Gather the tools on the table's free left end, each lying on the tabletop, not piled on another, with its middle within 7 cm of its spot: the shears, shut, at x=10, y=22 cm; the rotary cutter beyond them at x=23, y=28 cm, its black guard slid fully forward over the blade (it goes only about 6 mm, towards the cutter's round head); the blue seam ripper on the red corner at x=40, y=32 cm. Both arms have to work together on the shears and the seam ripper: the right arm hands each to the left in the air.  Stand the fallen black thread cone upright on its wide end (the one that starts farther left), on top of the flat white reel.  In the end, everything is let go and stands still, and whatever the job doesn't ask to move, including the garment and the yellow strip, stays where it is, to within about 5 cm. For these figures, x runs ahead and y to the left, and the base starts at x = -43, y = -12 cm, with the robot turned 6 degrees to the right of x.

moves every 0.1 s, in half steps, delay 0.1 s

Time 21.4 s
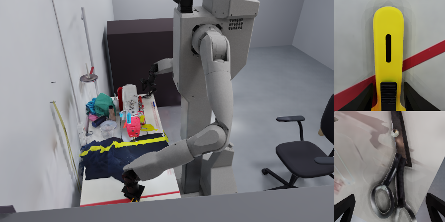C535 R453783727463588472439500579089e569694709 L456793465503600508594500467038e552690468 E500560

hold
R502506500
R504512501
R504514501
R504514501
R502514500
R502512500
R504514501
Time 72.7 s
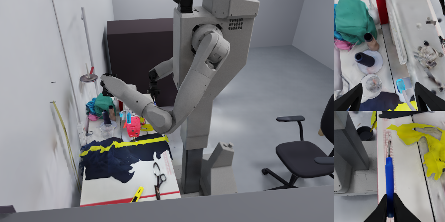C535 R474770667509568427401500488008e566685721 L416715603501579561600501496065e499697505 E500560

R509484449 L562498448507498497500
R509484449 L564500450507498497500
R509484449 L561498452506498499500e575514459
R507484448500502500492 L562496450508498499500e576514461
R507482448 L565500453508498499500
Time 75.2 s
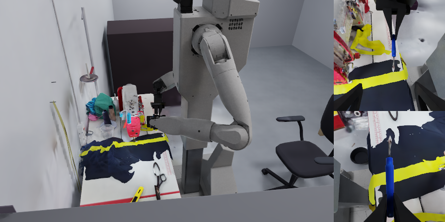C535 R484760602503567426400502497008e573700697 L483741570497557582600499504065e580693477 E500560

R493498482 L501518518
R497496483 L499516514
R501498482 L499516516
R499498482 L501518516
R497498485 L499512516
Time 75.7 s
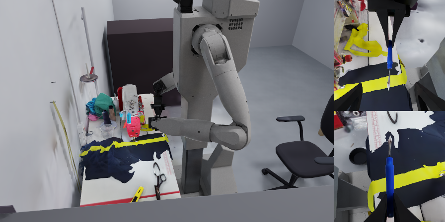C535 R483760599502568426400501498008e572701695 L484746574497557582600499504065e580696480 E500560

R496498489 L498508512
R498500489 L496510509
R498500489 L498510512
R498500487500502500492 L499512514
R497500491 L500508510
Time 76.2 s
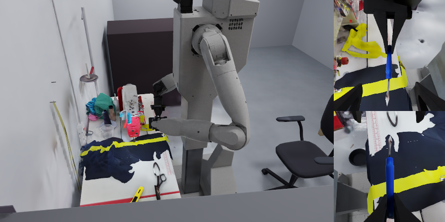C535 R483759596502568426400500498008e572702693 L484748577497556582600499504065e580697482 E500560

R499500496 L499504504
hold
hold
hold
L499510506500500500477
L498518510500500500477
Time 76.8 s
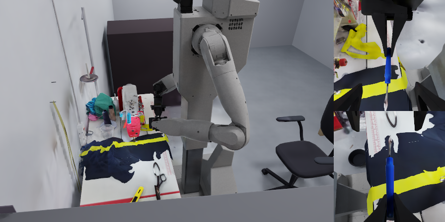C535 R483759595501568426400500499008e572703693 L484749578497556583600499504060e580698484 E500560

L498530522502500500488
L497532526
L496526522
L497518518
L495516515
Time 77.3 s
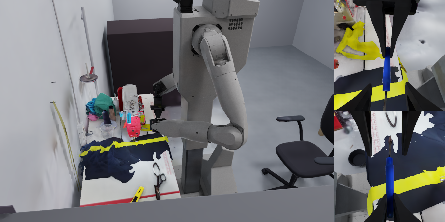C535 R483759595501568426400500499008e572703693 L484756582497556583600499504041e579701487 E500560

L498518514
L498514514
L498512510
L497508508
L499508508
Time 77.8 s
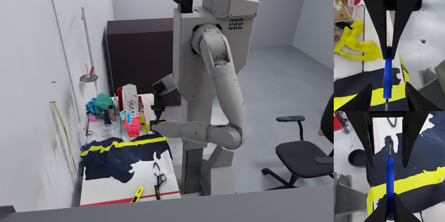C535 R483759595501568426400500499008e572703693 L483759585497556583600499504041e578703490 E500560

L498510510
L499510508
L499504506
hold
hold
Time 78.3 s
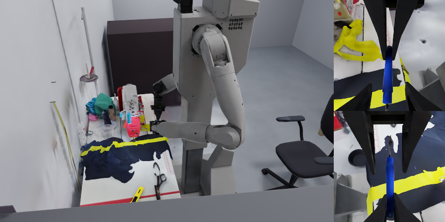C535 R483759595501568426400500499008e572703693 L483761586497556583600499504041e578704491 E500560

hold
L500500500500500500460
L500500498500500500460
L500500498500500500473
L500500498500500500490
L500500500500500500490
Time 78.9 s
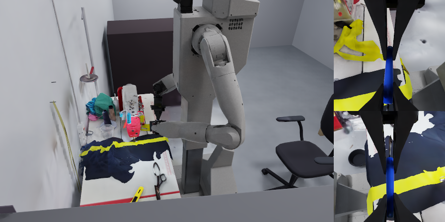C535 R483759595501568426400500499008e572703693 L483761586497556583600499505010e578704491 E500560

L500500500500500500490
R500500500500500500530
R500502498500500500530 L500502498
R500502498500500500524
R500500500500500500506
R501500504 L501500484
R503500509 L501500470
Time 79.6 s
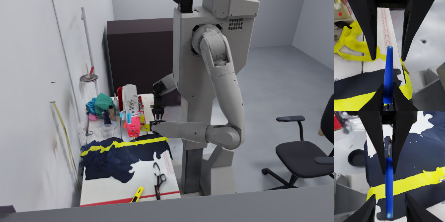C535 R483759595501568426400500499037e572703693 L483761586497556583600499504010e578703491 E500560

R503502515 L501502449
R500502520 L499504429500496500490
R502502525 L491504423498490498490
R504500525 L489506427498486498490
R504500523 L484504432500482498490
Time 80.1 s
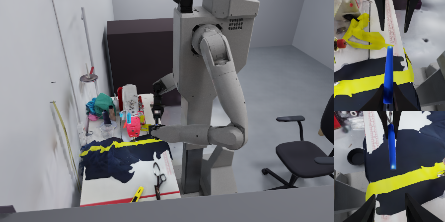C535 R482760598500568427400500500037e573702694 L481761573493555583600500508010e580699485 E500560

R504500523 L480502431500480498490
R504498523 L481504434498480498490
R504498523 L482504432498482498490
R504498521 L482504430500482498490
R504498521 L480502431500480498490
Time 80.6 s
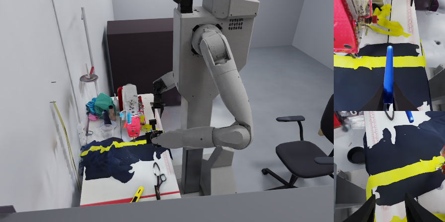C535 R482759604500568427400500500037e574700697 L475760556480555581597499525010e584695481 E500560

R504496523 L480502431498480500490
R504496523 L481504434498480498490
R504494523 L482504432500480498490
R504494521 L480504431500480498490
R504494521 L480502431500480498490
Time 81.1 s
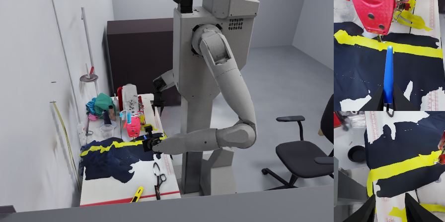C535 R482758609500568427400500500037e575697700 L467760538465555576590499543010e587692478 E500560

R504494521 L479502433500480498490
R504494521 L478502431498480498490
R504494523 L480504431498480498490
R504492523 L480502431500480498490
R504492521 L480504431500480498490
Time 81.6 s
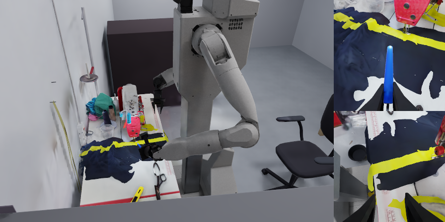C535 R482757614500568427400500500037e575695703 L461759523453555569583499556010e588690477 E500560

R506494521 L479504433500480498490
R504494521 L478502433500480498490
R504494521e498484524 L476502433500480498490
R504492521e498484524 L476502433500480498490
R502492521 L476504433500480498490
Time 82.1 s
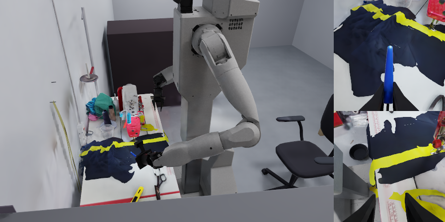C535 R482756619501568426400500500037e576693706 L456759506443556560572499569010e588690477 E500560

R503494517 L472504432500480500490
R504496509 L467508433500478500490
R505496507 L465510435500478500490
R501498506 L464516439500478500490
R501498504 L462518440500478500490
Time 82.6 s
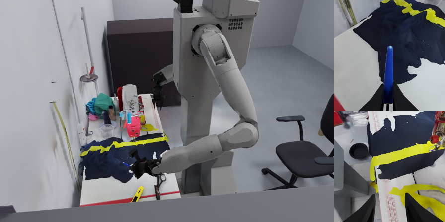C535 R482755622500568427400500500037e576691709 L449761489434556549559499581010e585693479 E500560

L458522442500478500490
L457524446502480500490
L455526445502480500490
L454530449502478500490
L454532451500478500490
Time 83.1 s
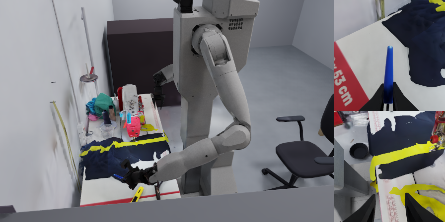C535 R482755622500568427400500499037e576691709 L439767475426556537544499590010e577698482 E500560

L454532453500480500490
L454532451500480500490
L454532451500480500490
Re494496509 L455534455502480500490
Re494496509 L455534457502480500490
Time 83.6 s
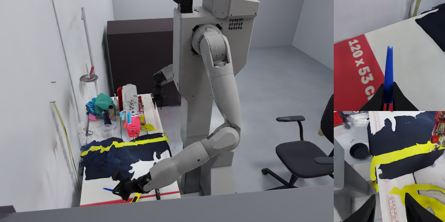C535 R482754622501568426400500499037e576691709 L429775462421556522527500596010e566703487 E500560

L470520474502488500490
L473518479500492500490
L476522477500490500490
L475528471500488500490
L480512486502494500490
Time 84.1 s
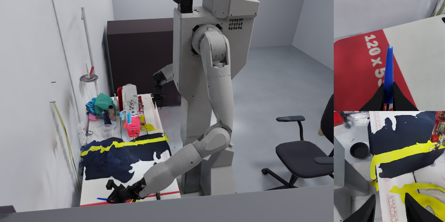C535 R482754623501568427400500499037e575690711 L423782454419557513516499599010e556706490 E500560

L489514496
L496520497500498500490
L498524498
L498520502
L495516503
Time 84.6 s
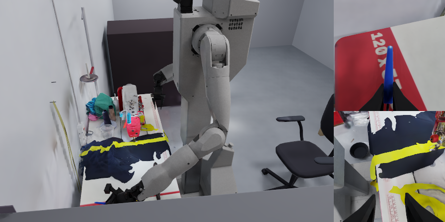C535 R482754623501568427400500499037e575690711 L421786452418557511513499599010e551707491 E500560

L496514499
L498514500
L497516504
L499512504
Re494496509 L499506504
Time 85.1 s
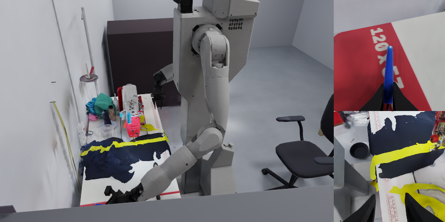C535 R482754623501568427400500499037e575690711 L420789452418557511513499599010e549707492 E500560

Re494496509
hold
hold
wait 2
L500508500
L500512500
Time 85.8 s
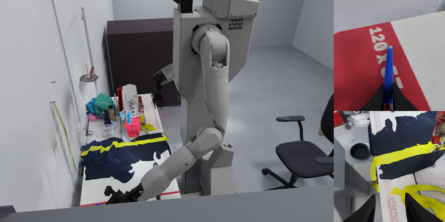C535 R483754622501567426400500499037e575690711 L420790452418557511513499599010e548707492 E500560

L498514500
L498512502
L498510500
L500508500
L500500500
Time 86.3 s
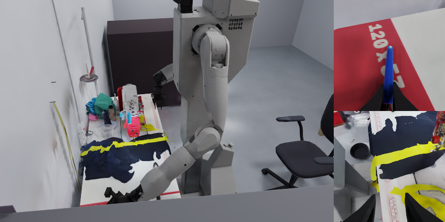C535 R483754622501568426400500499037e575689711 L420792452418556511513499599010e546707493 E500560

L500500500
hold
hold
L500502500500500500526
L500502500500500500526
L500500500500500500522
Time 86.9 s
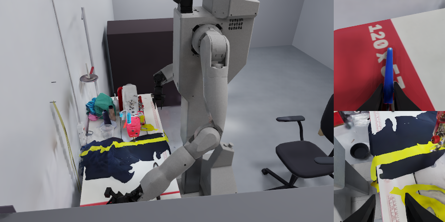C535 R483754622501568426400500499037e575689712 L420792452418556512513499599023e546707493 E500560

hold
hold
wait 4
L500486500
L500472500
L502450500
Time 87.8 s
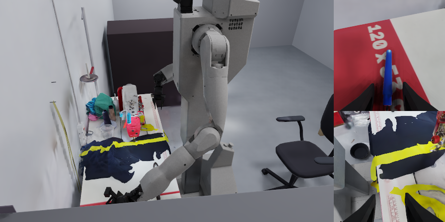C535 R483754622501568426400500499037e575689712 L419791453418556512514499599035e547707493 E500560

L505436495
L506426489
L503426492
L504446499
L504468499
